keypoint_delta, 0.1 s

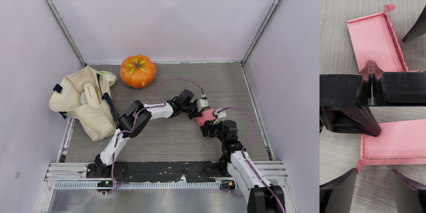R 251 917 400, -33 49 81, 94 13 31, 60. L 227 917 471, 88 47 3, 4 0 -100, 0. Camera 962, -2 87 50, 100 2 0

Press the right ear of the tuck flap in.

R501500501496500498504501501 L500500500
